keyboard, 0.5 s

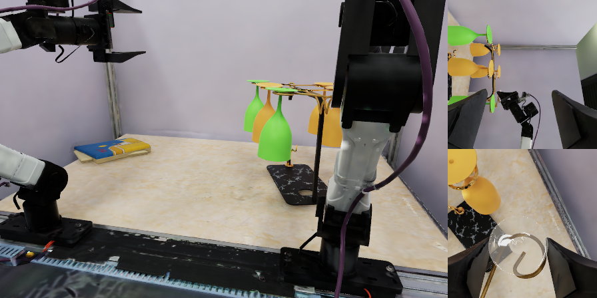R 340 109 719, 50 53 69, 81 1 -59, 71. L -215 -26 790, 61 0 79, 0 -100 0, 86. Camera 403, 0 33 94, 100 0 0

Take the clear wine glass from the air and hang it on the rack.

R> f1 z12
